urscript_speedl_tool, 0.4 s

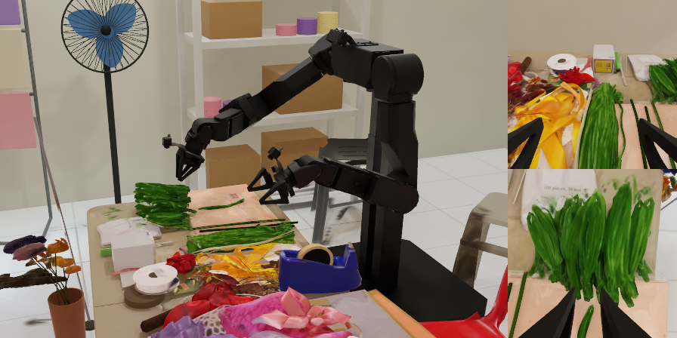R -237 684 1807, -44 88 -16, -36 -1 93, 25. L 9 645 1560, -88 36 -31, -33 1 94, 99. Camera 821, 0 34 94, 100 0 0

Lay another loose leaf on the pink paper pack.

speedl(in_tool([0.008, 0.000, 0.036, 0.00, 0.00, 0.00]), a=5) # right
rq_move(189) # right
speedl(in_tool([0.000, 0.000, 0.000, 0.00, 0.00, 0.00]), a=5) # left
rq_move(3) # left
